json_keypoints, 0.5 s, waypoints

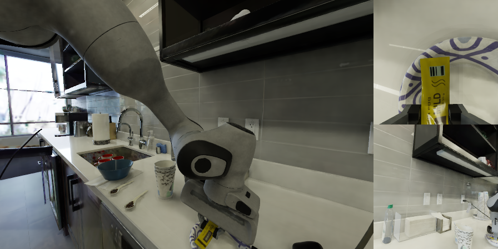R 491 -198 46, -5 25 -97, 18 -95 -25, 26. Camera 170 -403 360, 74 66 -9, 67 -75 0
{"arm": {"points": [496.4, -228.0, 162.3, 487.0, -176.5, 51.9, 495.1, -220.3, 40.4]}}

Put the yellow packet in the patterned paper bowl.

{"arm": {"points": [497.9, -229.7, 162.3, 488.6, -179.1, 51.7, 496.3, -220.8, 40.6]}}
